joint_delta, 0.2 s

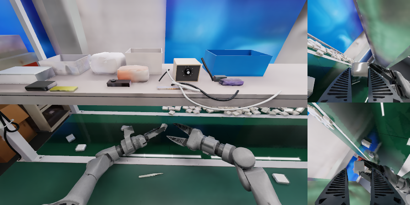R joints -61 -12 7 -100 163 -19 -51, 556 -76 141, 66 73 -21, -69 47 -54, 70. L joints 38 9 4 -57 -33 13 -67, 587 -11 124, 48 -87 13, -70 -30 64, 48. Base. Camera 50 24 658, 84 1 -54, 0 -100 -1

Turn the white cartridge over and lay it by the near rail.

R500499500500502502500501 L500500499500499499500495 B500500500
